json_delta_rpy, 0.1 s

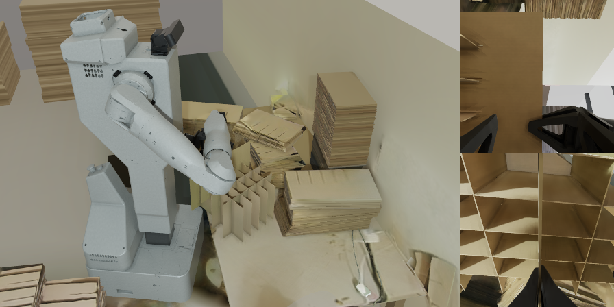R 316 68 289, 9 11 -99, -77 64 0, 2. L 262 157 292, 97 -24 -1, 1 0 100, 72. Camera 514 -1540 1420, -8 82 -56, 99 10 0

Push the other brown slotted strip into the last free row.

{"right": {"position": {"x": -0.8, "y": 0.4, "z": -3.7}, "grip": 0.00}}
